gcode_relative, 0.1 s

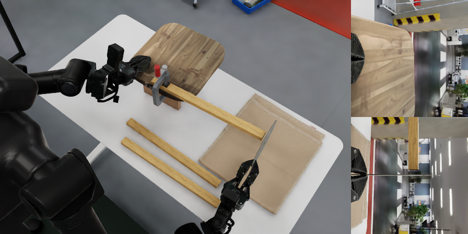R 517 -457 133, 99 11 3, 11 -99 0, 2. L 590 76 210, 94 0 -33, 0 -100 1, 0. Camera -68 -611 1270, 41 35 -84, 64 -77 -1

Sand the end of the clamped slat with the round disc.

T1 G91 G1 X-0.1 Y1.7 Z0.3 A0.0 B0.0 C0.0 S0.0
